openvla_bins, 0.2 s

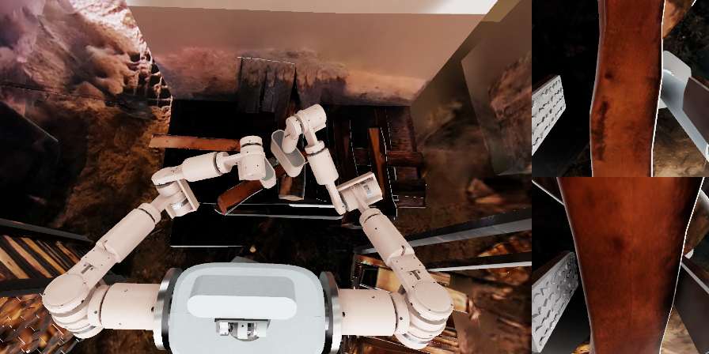R 67 -32 1117, -4 35 94, 54 79 -27, 59. L -10 -3 1055, 9 26 96, 54 80 -27, 81. Camera 1238, 1 -32 -95

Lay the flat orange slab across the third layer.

128 128 128 128 128 128 55 126 122 107 128 128 128 255
